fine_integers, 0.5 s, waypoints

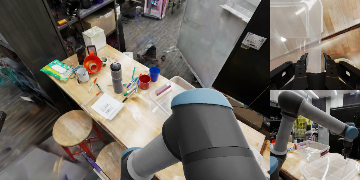R 486 -368 144, 0 0 -100, 91 -41 0, 32. Camera -1 -1 848, 49 41 -77, 64 -77 0
48551,-36756,14447,26350,17064,-6,3171

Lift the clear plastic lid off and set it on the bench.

47910,-35989,4447,26395,17077,-6,0
